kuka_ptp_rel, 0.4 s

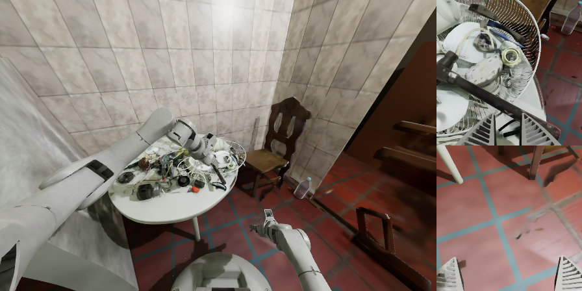R joints -69 -1 1 -102 0 -54 0, 422 -244 -202, 49 -2 -87, -1 -100 2, 119. L joints 0 39 43 -108 -117 78 59, 565 47 178, 43 -30 -85, -61 -79 -3, 29. Base. Camera 47 24 650, 84 0 -54, 1 -100 1

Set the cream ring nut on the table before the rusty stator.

R: GRIP(119.2)
L: GRIP(28.3)
SET_base({forward 18.2, left -7.4, turn_left 0.00})
